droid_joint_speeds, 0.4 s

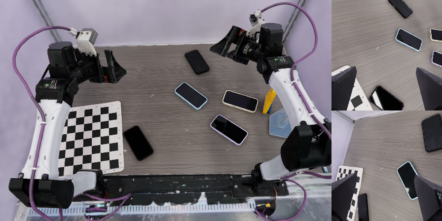R joints 4 84 77 -17 -28 29, 418 -178 294, 77 53 -35, 24 -75 -61, 90. L joints -4 67 79 -40 26 -6, 325 207 329, 77 -49 -42, -39 -87 29, 90. Camera -202 12 948, 50 3 -86, -2 -100 -4

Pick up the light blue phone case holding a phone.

[0.20, 0.09, -0.40, 0.48, 0.06, -0.38, 0.00, 0.10, 0.30, 0.05, -0.27, 0.34, 0.72, 0.00]
